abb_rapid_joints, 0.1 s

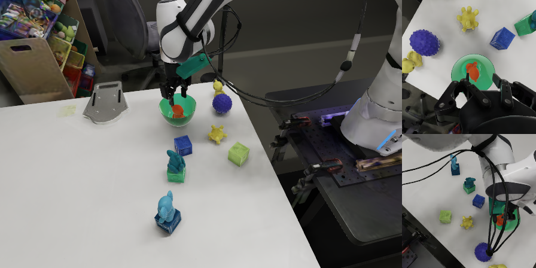R joints -22 43 -10 -104 18 142 8, 546 -322 131, 1 8 -100, 78 62 6, 66. Camera 611 400 726, -14 -66 -74, -98 21 0
MoveAbsJ [-21.9,42.7,-10.3,-103.7,17.8,142.5,8.2], vmax, fine, tool0;
g_MoveTo 65.7;

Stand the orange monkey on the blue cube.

MoveAbsJ [-24.2,44.2,-8.7,-104.2,19.7,146.8,4.6], vmax, fine, tool0;
g_MoveTo 66.1;
